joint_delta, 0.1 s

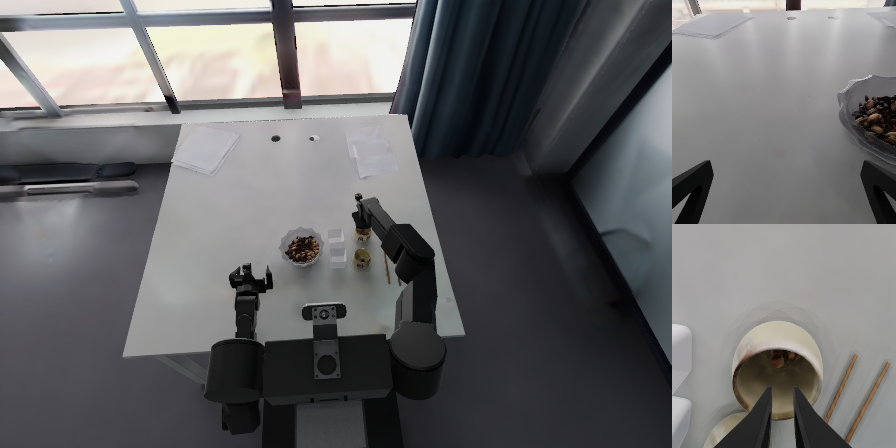R joints -64 14 72 -36 -67 -7 71, 621 -176 79, 9 1 -100, 25 -97 2, 15. L joints -6 -8 4 107 7 -2 -32, 433 254 125, 94 0 -34, -1 -100 -3, 99. Camera -176 -9 1321, 55 -3 -83, -6 -100 0

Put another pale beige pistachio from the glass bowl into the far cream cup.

R494507493424499456502501 L500500500500500500500499
